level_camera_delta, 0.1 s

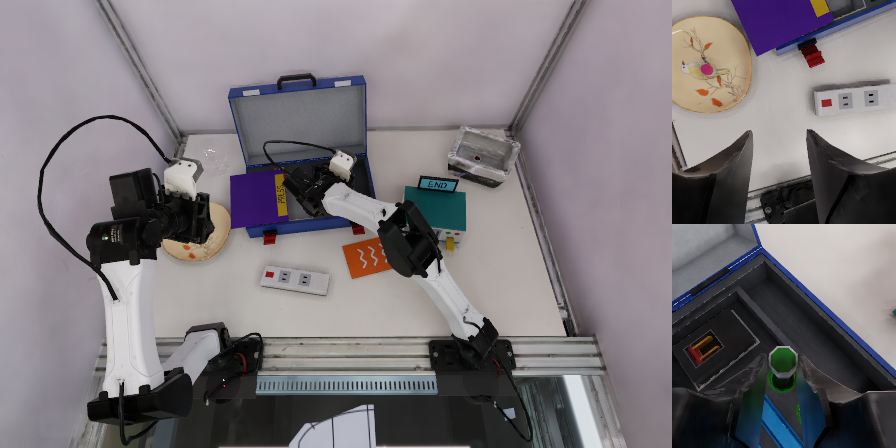R 8 868 638, 52 33 79, 83 1 -55, 21. L -308 673 395, 18 71 68, 97 1 -26, 40. Camera 962, -2 86 50, 100 3 0

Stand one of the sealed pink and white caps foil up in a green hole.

R498504498498499500479 L500500500500500500499
